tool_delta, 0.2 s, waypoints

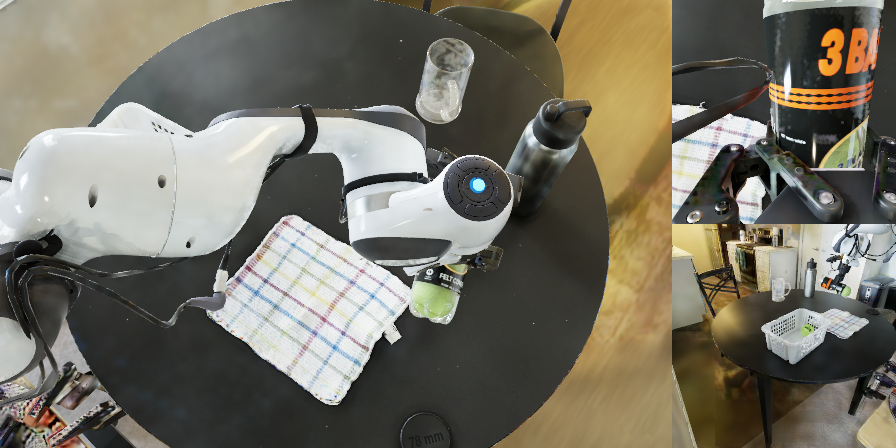R 171 818 353, 10 97 21, 93 -1 -37, 71. Camera 950, 0 89 45, 100 0 0

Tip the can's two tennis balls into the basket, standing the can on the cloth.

R497489493502500500460
